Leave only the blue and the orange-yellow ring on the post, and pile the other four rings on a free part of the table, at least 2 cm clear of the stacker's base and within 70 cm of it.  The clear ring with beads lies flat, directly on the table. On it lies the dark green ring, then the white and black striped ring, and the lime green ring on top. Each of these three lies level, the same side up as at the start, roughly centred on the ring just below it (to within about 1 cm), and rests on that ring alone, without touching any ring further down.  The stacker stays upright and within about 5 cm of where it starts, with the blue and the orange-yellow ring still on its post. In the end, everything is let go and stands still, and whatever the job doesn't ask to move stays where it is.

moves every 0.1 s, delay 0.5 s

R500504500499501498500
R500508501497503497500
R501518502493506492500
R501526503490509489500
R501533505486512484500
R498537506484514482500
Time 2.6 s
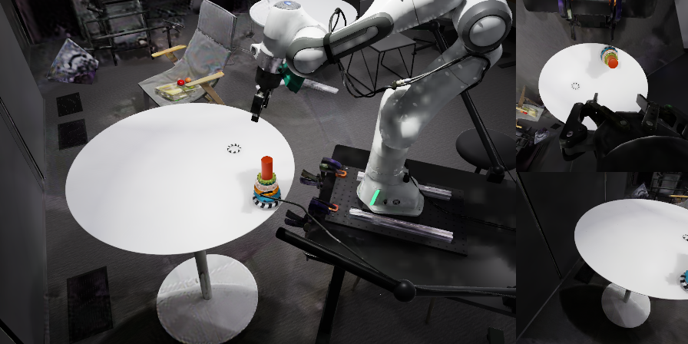C541 R499670512479598503468496405088e626579485

R496539508483515480500
R494540508482516479500
R494540508482516479500
R494540507482516479500
R494539507482516479500
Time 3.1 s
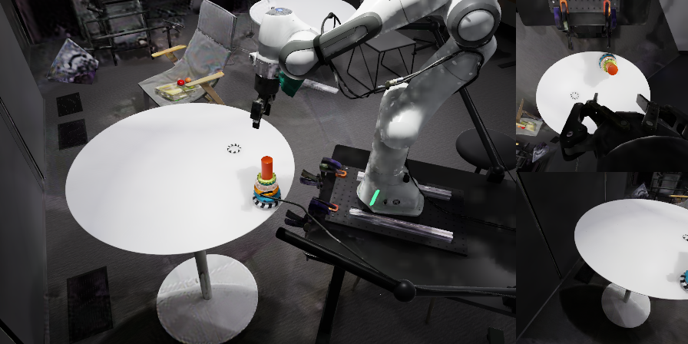C541 R501680513491599494459491409088e617577488

R493539506482516479500
R493538506482516479500
R493539507482516479500
R493539507482516479500
R493539506482516479500
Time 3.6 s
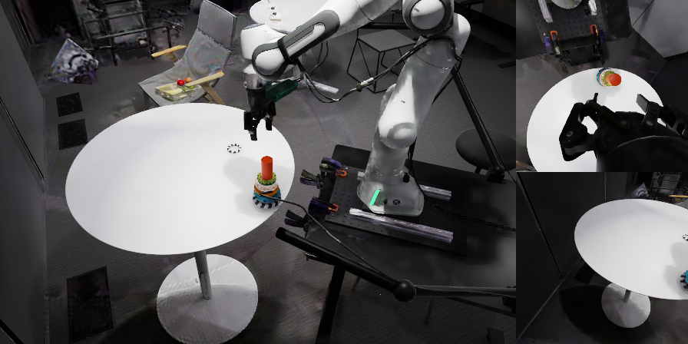C541 R502696515511596473440485421088e595576497

R493539504482516479500
R493539502483516480500
R492526501487511485500
R493523499488510486500
R494518496489510487500
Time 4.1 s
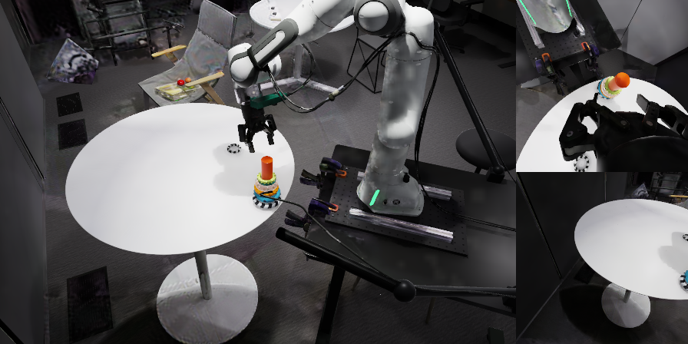C541 R503712516526583451424486437088e572583507

R495514496490509489500
R496512495492508490500
R497509495493507492500
R496506495493507493500
R496504495494506494500
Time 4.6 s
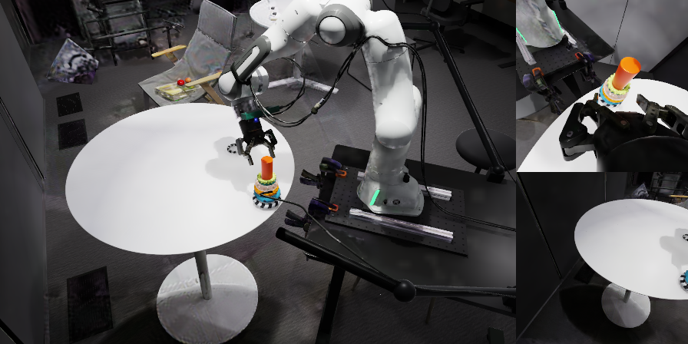C541 R503726516533568434414493450088e555594516

R496500497495505495500
R496500497496505495500
R496499496496505495500
R496499494496505495500
R496499495496504496500
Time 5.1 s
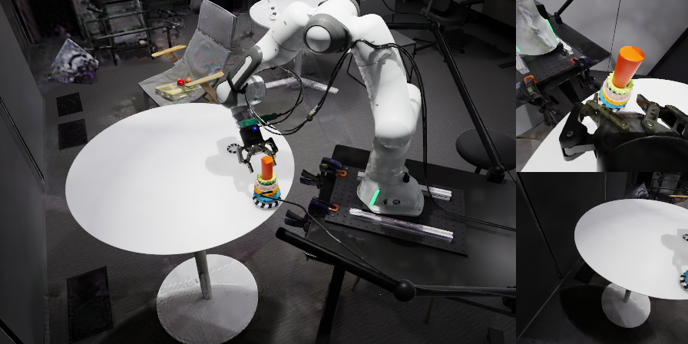C541 R504732514534560428410497456088e549600520

R496497496496503497500
R495496498497503497500
R495494498497503498500
R494493499497503498500
R494493499497503498500
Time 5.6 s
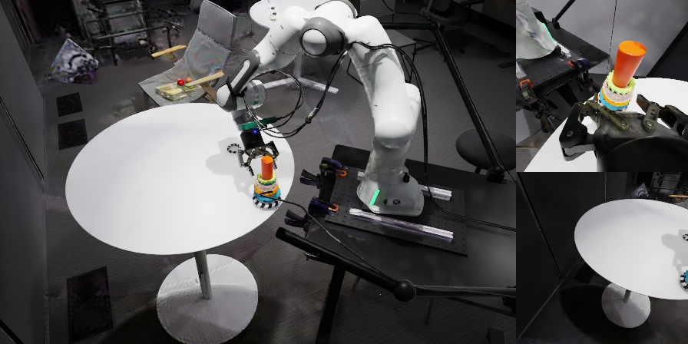C541 R505734512534557425409499458088e547602521

R495493499497503498500
R495495500498502498500
R497497500
R498499500
hold
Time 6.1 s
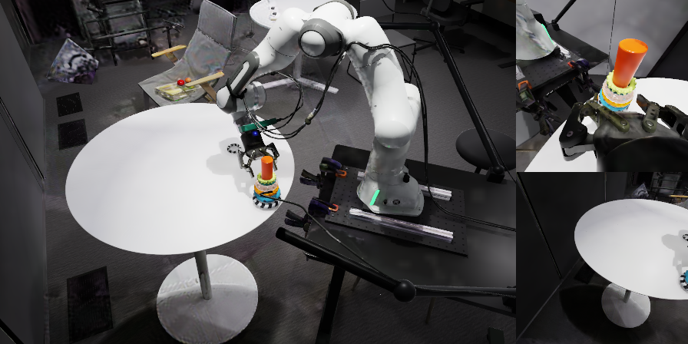C541 R505734511534556424409500459088e547603522

hold
hold
hold
hold
hold
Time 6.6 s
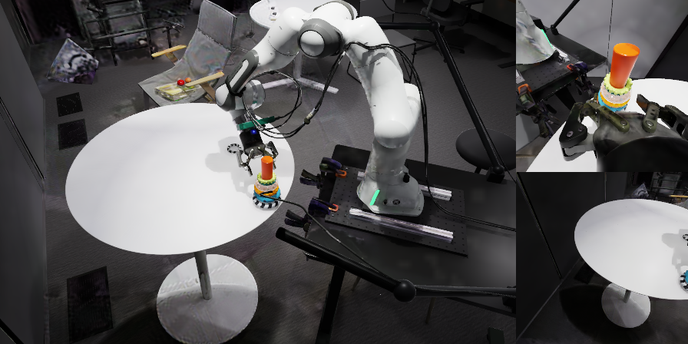C541 R504733512533554423408500461088e547604523

R502502496
R503505491
R505507486
R507510483
R509511482
R509512482
R509511482
R510510483503500502500
R510508484503500502500
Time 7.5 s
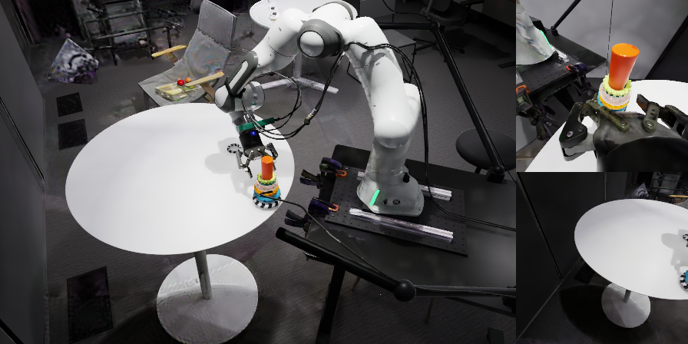C541 R504734509534552422408500461088e546604522

R510506485503500502500
R508503489503500502500
R506501493503500503500
R505500497503500503500
R504499499503500503500
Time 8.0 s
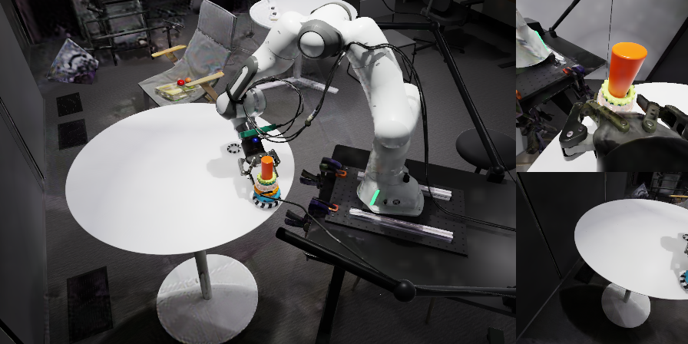C541 R506737503534552421408501461088e546604521

R504499500503500503476
R504499500503500503476
R504498500503499503480
R504498499502499502481
R503491499501499502481
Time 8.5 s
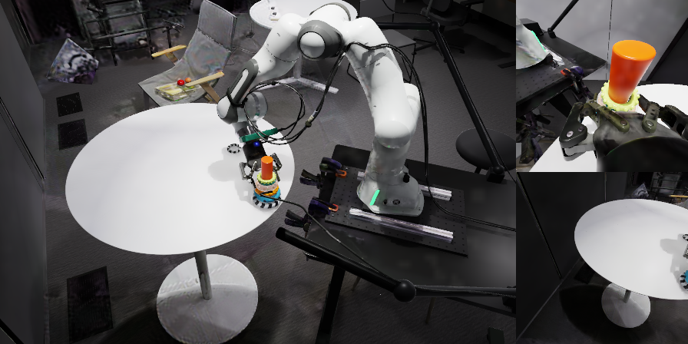C541 R507738500534551421408502461088e546604521

R502486500500499501481
R501472502
R501460503
R502449502
R503442502
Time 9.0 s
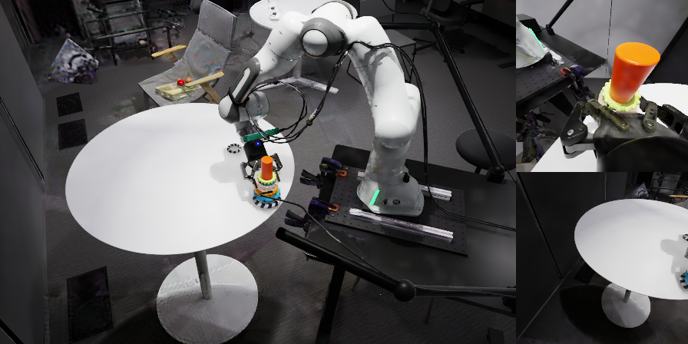C541 R508737500533554423408501461084e548601519

R503440502
R505440502501500496490
R505442506501499496490
R505443510501499496490
R500459525501499495490
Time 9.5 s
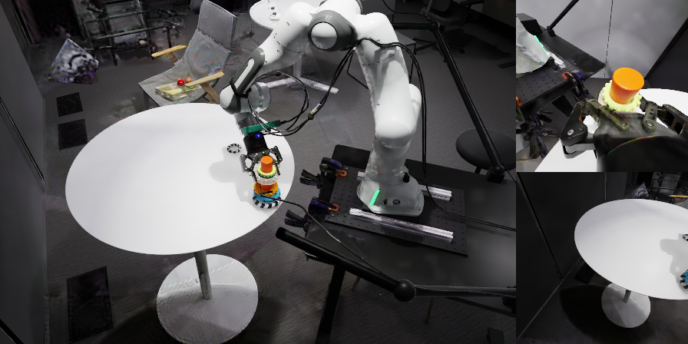C541 R507725500531555422408497461084e554595516

R494474538501499495490
R489487548501498495490
R486504551501498494490
R485519551500498494490
R484530549499497493490
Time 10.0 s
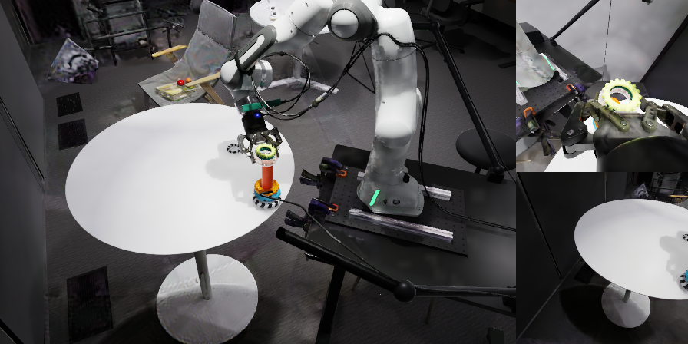C541 R506704500529555422408496462084e563588513

R488528538498497493490
R490533534498496494490
R491538533498496495490
R491542535498495496490
R493535530498496496490
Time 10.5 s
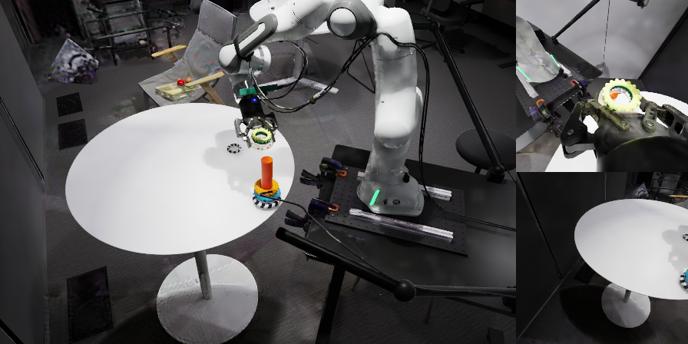C541 R501702514527557423407496464084e562589516

R492538532499496497490
R491541533499496497490
R490546535499496497490
R492539531499496497490
R493543531499496497490
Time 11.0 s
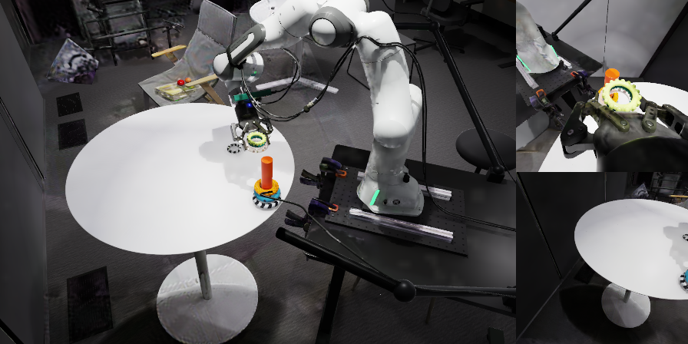C541 R498714522529556422407498464084e553598522

R492545532500496497490
R491549534500496498490
R493541529500496498490
R495544527499497498490
R496545525499497497490
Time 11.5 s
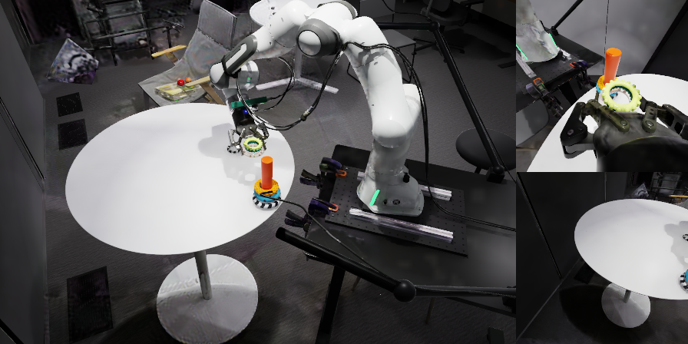C541 R495725529529555422407498464084e547608528

R497544524499497498490
R498537520499496498490
R499534517499496498490
R500531514500496498490
R501529513500497498490
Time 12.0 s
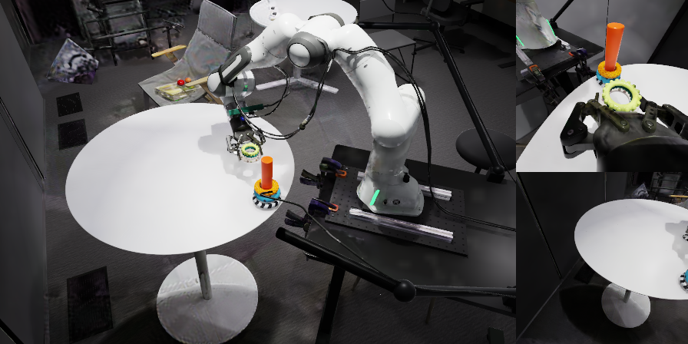C541 R492737536529555422407499464084e542618533

R502527512499497498490
R502525511499497498490
R502524510499497498490
R503523510499497498490
R503522509499497498490
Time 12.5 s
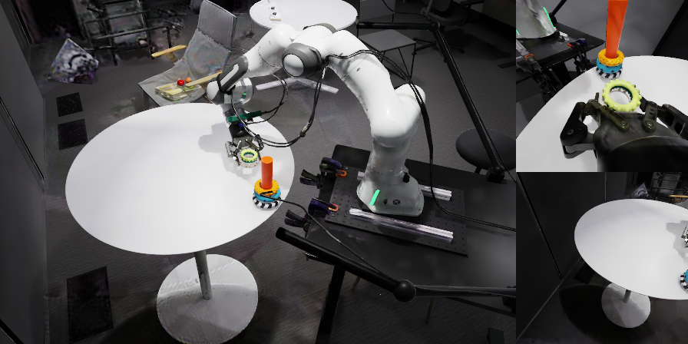C541 R491746539530555422407499463084e539626536

R503521509499497499490
R503519509499497499490
R504517508499497499490
R504515508499497499490
R504513508499497498490
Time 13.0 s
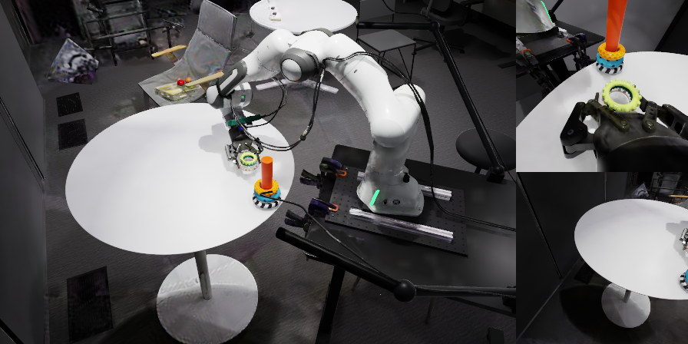C541 R490750539530555422407499463084e538630537

R504513508499498498490
R504513508499498498490
R503511506
R500507505
R498501503
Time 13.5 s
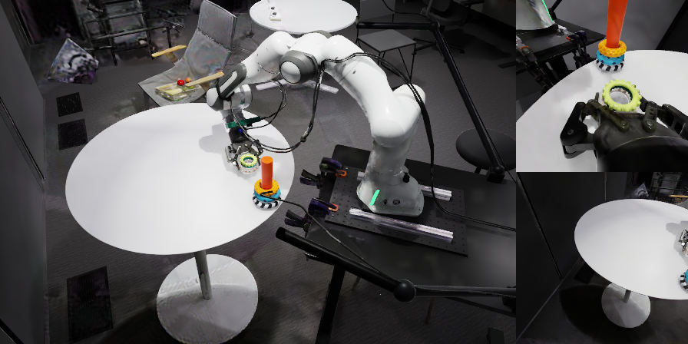C541 R490752539531555422407499463084e537633538

R497497501
R498495500
R499495499
R500497499
R501498498
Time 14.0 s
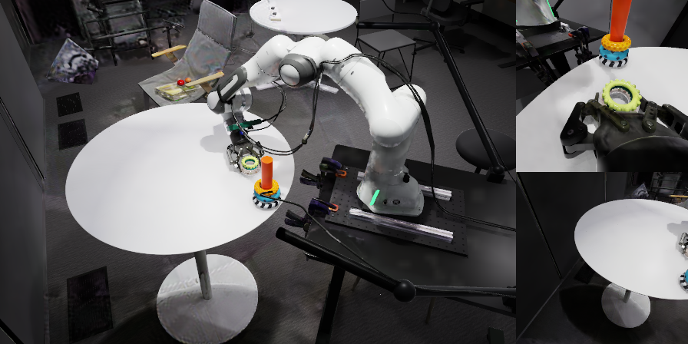C541 R492756541532554422408500461084e537636539

R502499498
R502499498
R502499498
R502499498
R502501498
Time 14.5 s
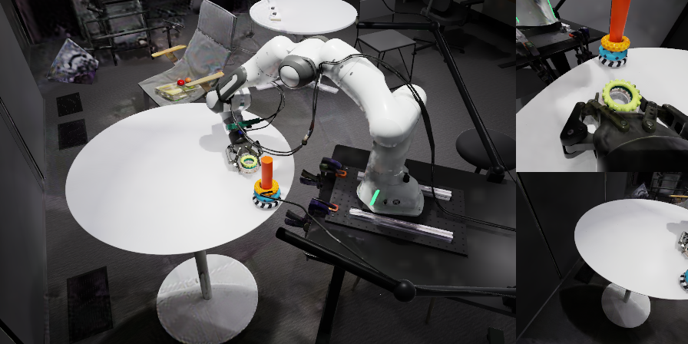C541 R491755542533554422408500461084e537637540

R502504498
R501504499501499500514
R500504499501500501505
R500504500501500501505
R500504500
R500497500
R500489500
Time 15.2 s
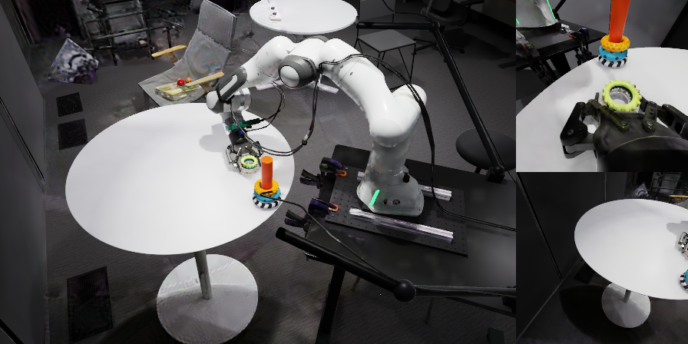C541 R491755541533553422408500461084e537637540

R499475501
R500462501503500502500
R500464502510500504500
R501470502517500507500
R502482502523500509500
R505489500525500510500
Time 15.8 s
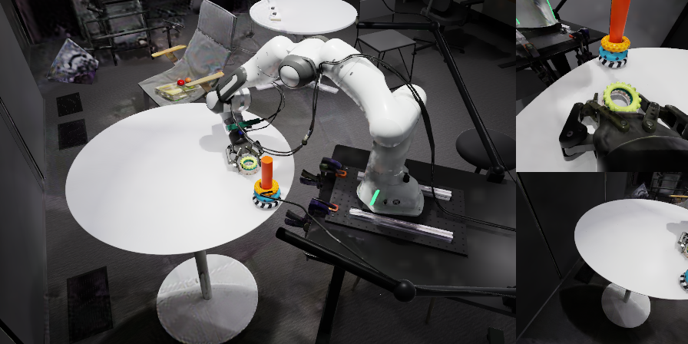C541 R491755541533554422408500461088e537636539

R508494500526500510500
R510496501527500511500
R511496503527500511500
R511495504527501511500
R510493504527501511500
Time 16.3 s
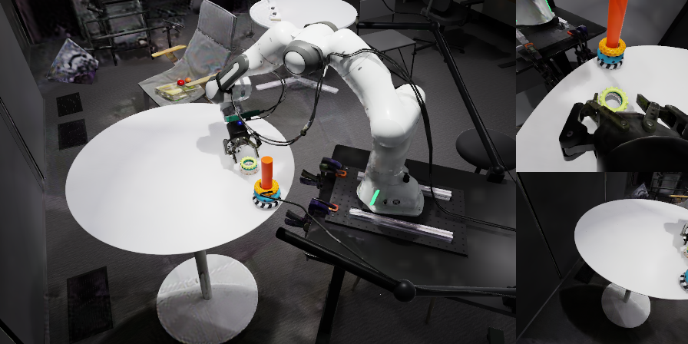C541 R488746544528569434408500461088e541620532

R509493505527501511500
R509492505525501511500
R509492505524501510500
R509495506520501509500
R508497507518501508500
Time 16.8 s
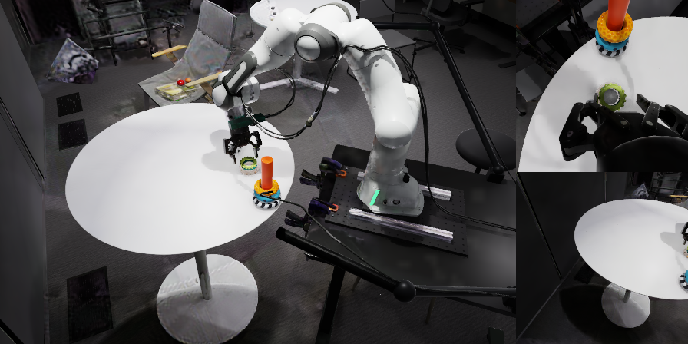C541 R487747545517590461408500460088e546604520

R508501507513501506500
R507503507510501504500
R506505507507501503500
R504505508506500503500
R503506508506500502500
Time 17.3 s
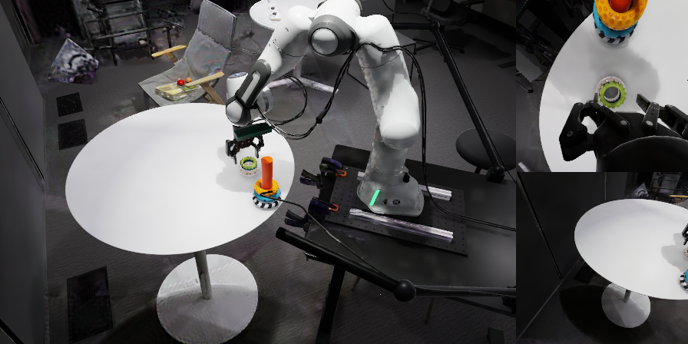C541 R487747545505599488408500460088e550596510

R502507508505501502500
R501506508504501501500
R501506509503501501500
R501504509503500501500
R501504509
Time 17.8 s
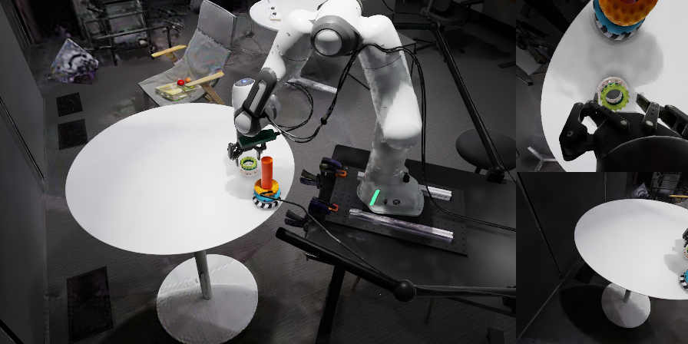C541 R488749545501600496408500460088e551595507

R501503509
R501503508
R501503507
R501502505
R500501503
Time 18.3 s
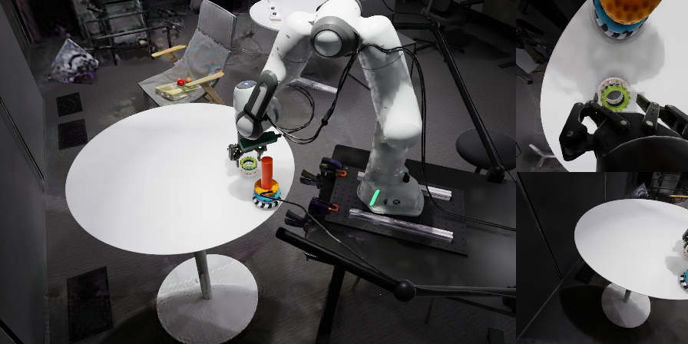C541 R488750545501600498408500460088e550595507

hold
hold
hold
hold
R499499500500500500460
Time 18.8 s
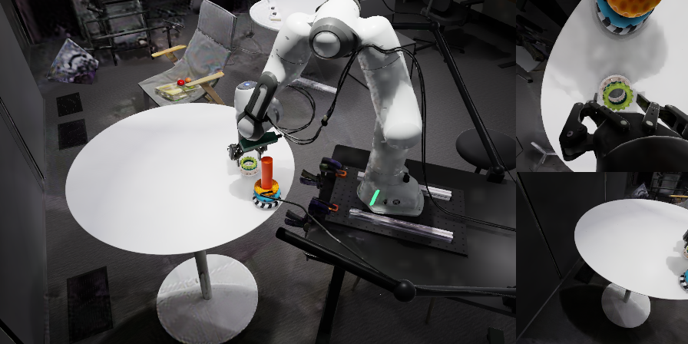C541 R489750547500600500408500461088e550596507

R499499500500500500460
R499499500500500500461
R499499500500500500471
R499500499500500500480
R499500499500500500480
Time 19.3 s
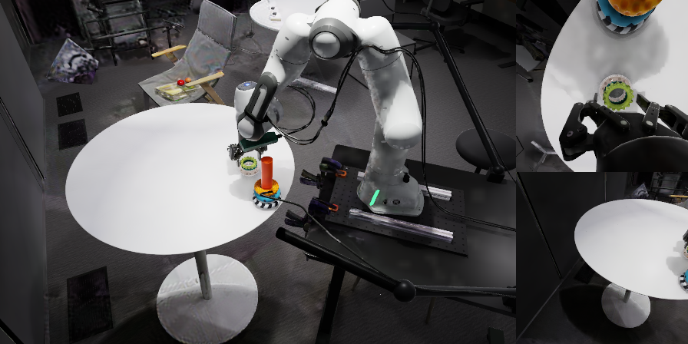C541 R489750547500600500408500461085e549596507

R500494500500500500480
R500488500
R504480510
R508473518
R514476528
R518481535497501499490
R520488534497500499490
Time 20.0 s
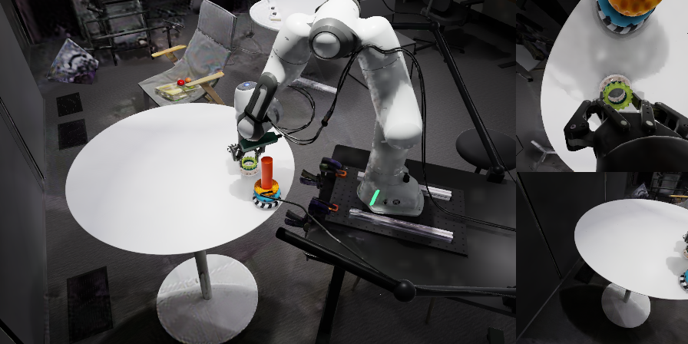C541 R488750547500600501408500460067e550595507

R520497537497500499490
R519503535497499499490
R513504526497499499490
R508514517497499499490
R503521509497499500490
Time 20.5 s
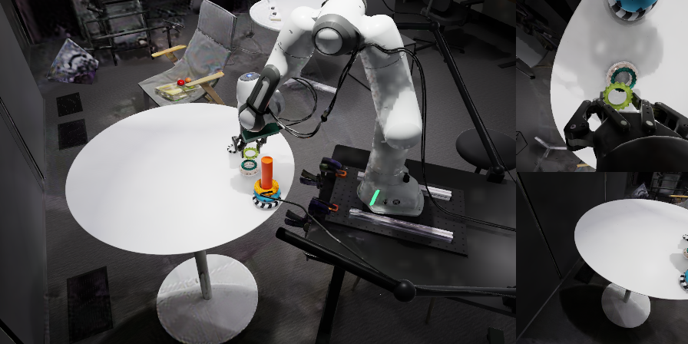C541 R492745558500600502408501461067e553594509

R500525505497499500490
R497521502497499501490
R495519502
R494517501
R494516500498500502490
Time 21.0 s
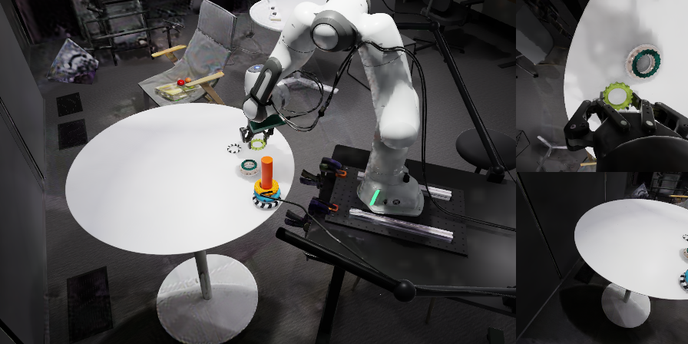C541 R498746569501600502408502461066e553594514

R495515500498501502490
R495513500498501502490
R495512500498501502490
R495512499498500502490
R495512499498500503490
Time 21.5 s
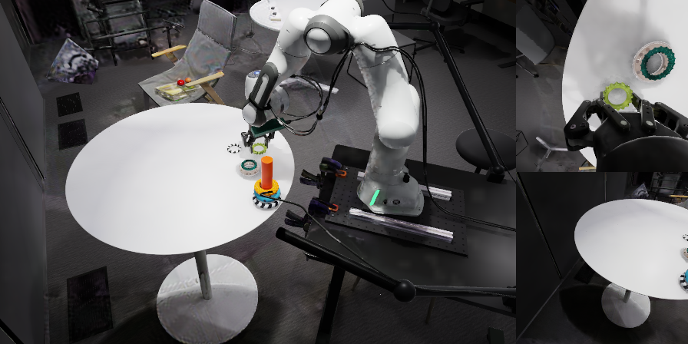C541 R499752570502600502408503460066e550598517

R495510499498501503490
R495508500498501503490
R495505500498501502490
R495504499498500502490
R495503499498500502490
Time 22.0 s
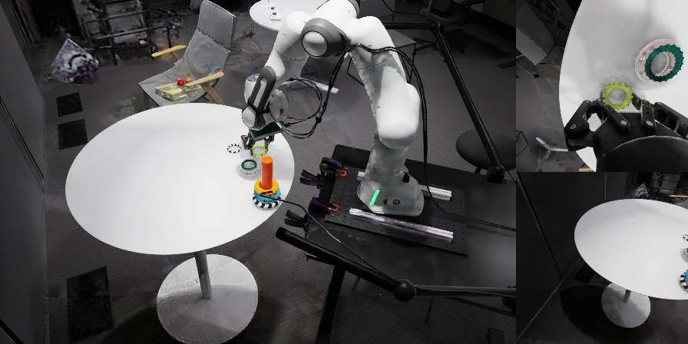C541 R499755570503600502408503460066e548600518

R496504499498500502490
R497503499
R498503500
hold
hold
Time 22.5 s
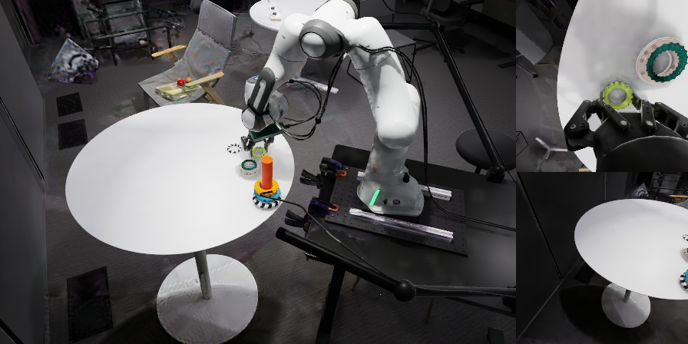C541 R498757570502600502408502460066e547601518

hold
hold
hold
hold
hold
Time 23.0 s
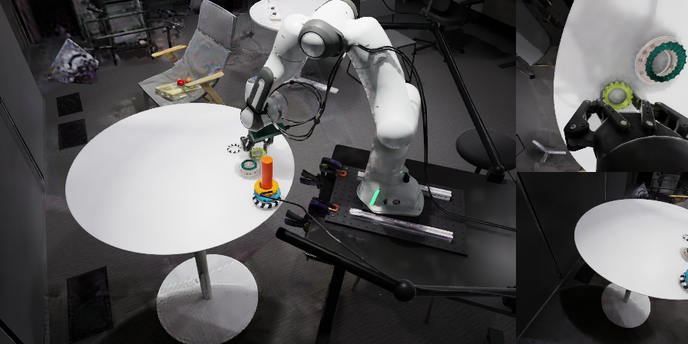C541 R497758570501600500408500461066e547602519

R501500500500500500522
R501501500500500500522
R501501500500500500522
R501501500500500500514
R501494500
R501488499
R494477502
R488466505
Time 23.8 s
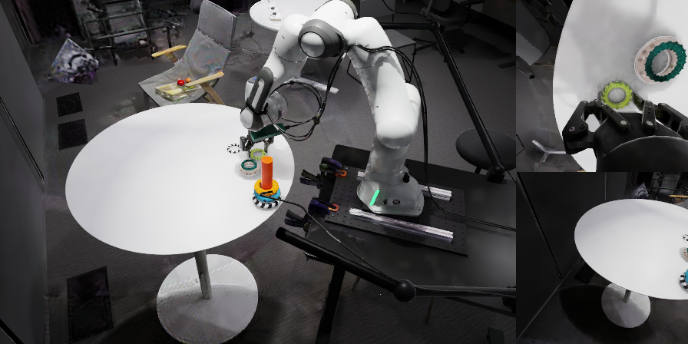C541 R497758570500600500408500460084e547602520

R476467509
R468473511
R470482511
R468491513500501497500
R468498515500502496500
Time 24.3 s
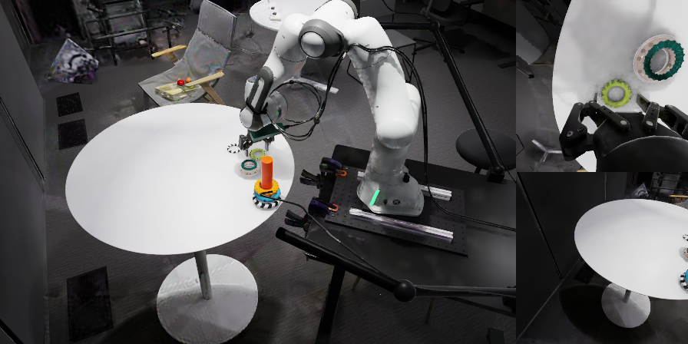C541 R495755571499600501408499460089e547601519

R476503513500502495500
R478509514501501495500
R480511513501501495500
R485510512501501495500
R489513509501502495500
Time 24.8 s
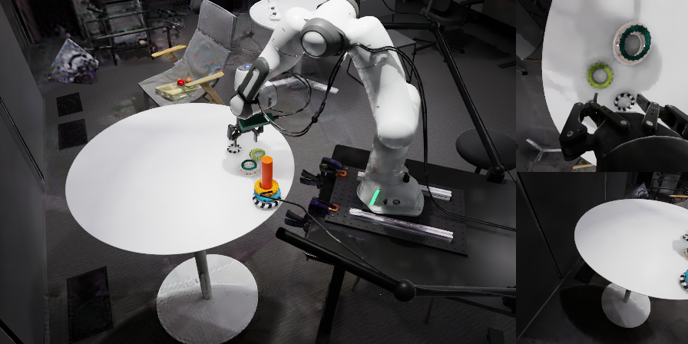C541 R482747575496600499409496460089e547602519

R494514507501502495500
R498513506501502495500
R500512504501501495500
R501510503501501496500
R501509502501501496500
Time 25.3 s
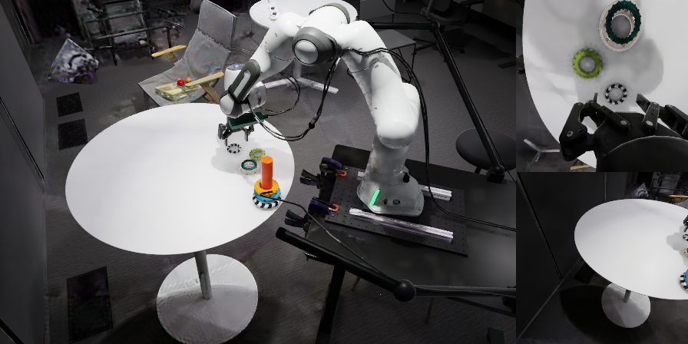C541 R474750578496600499409496460089e543607521

R502508502501502497500
R501509502501502497500
R501508502501502497500
R500506502501502498500
R499504502
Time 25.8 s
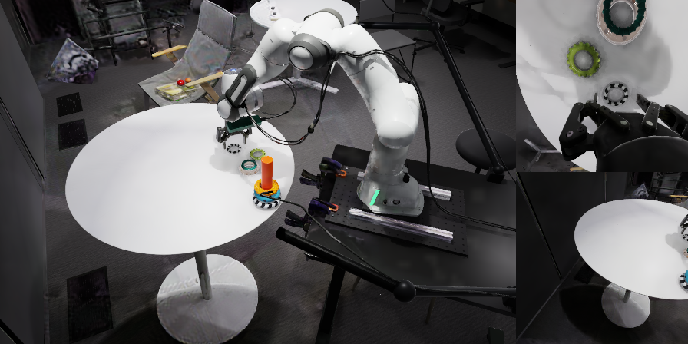C541 R473755579498600499409497460088e540611522

R499501502
R499500502
R499500502
R499500502
hold
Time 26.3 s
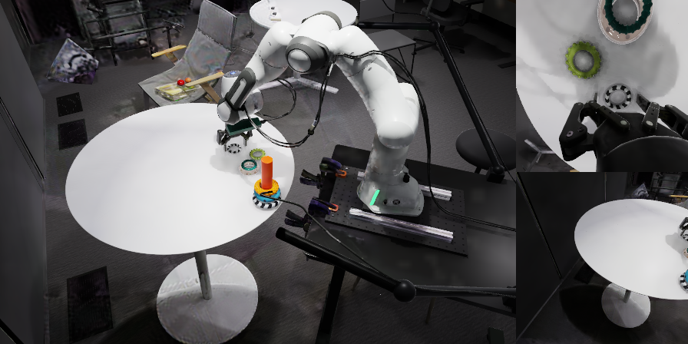C541 R474758579499600499409499460088e539613522

hold
hold
hold
hold
hold
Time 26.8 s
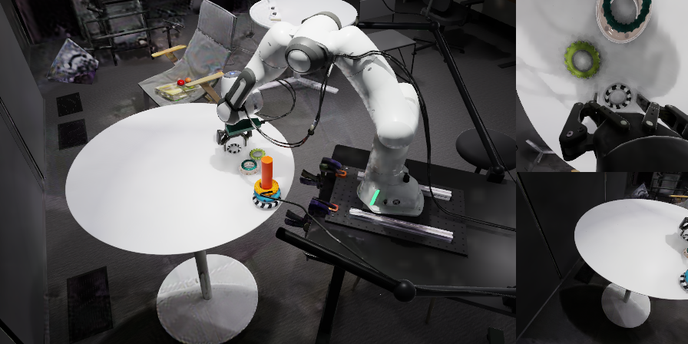C541 R473758579499600499408499461088e539613522

hold
R500499499500499499460
R500499499500499499460
R500500498500500499460
R501500498499500500465
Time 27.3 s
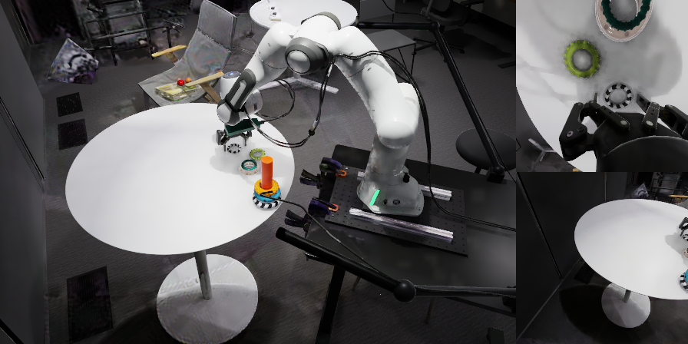C541 R473758580500600500408500461088e539614522

R501500498499500500475
R501500499500500500479
R501493499500500500479
R501486499500500500479
R501471497
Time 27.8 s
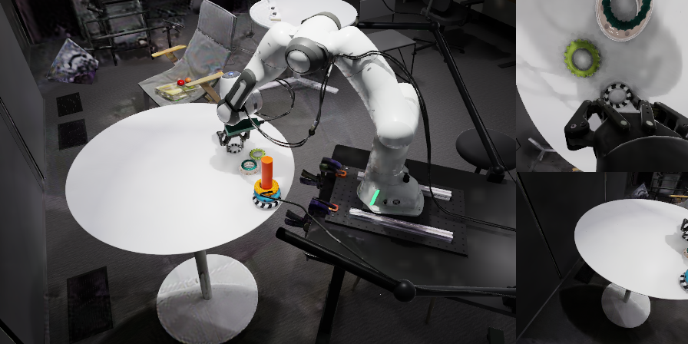C541 R473758580500600500408500461061e539613522

R502456496
R510448483
R518445470
R527459457
R533473449
R536484448
R535490450
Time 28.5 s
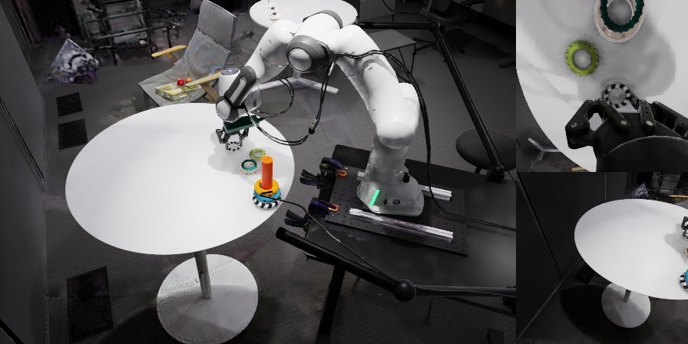C541 R471751580500600500408500461061e541610520

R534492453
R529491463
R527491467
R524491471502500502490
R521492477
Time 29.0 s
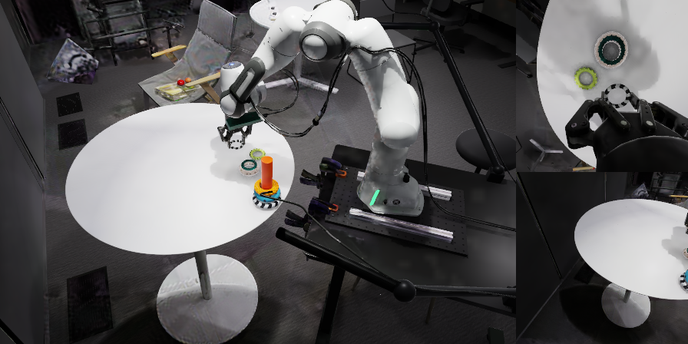C541 R478743564501600498408501461061e547599513

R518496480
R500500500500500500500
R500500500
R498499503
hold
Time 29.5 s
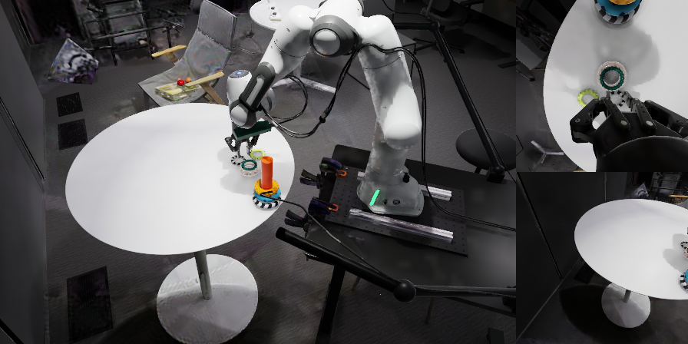C541 R485744551502600498408501460040e551595508

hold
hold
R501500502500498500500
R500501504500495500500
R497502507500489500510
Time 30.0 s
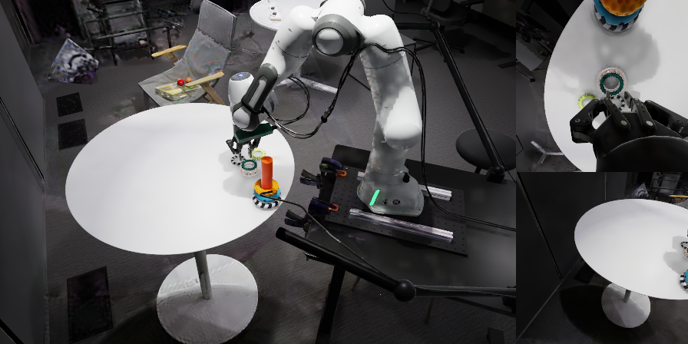C541 R485744549502600498408501460040e552594507

R495503510500483501510
R493504513500477501517
R491505515500474501509
R490505516500472501517
R489506516500471501509
R489506515500470501516
R488506515500470501509
R489506514500472501514
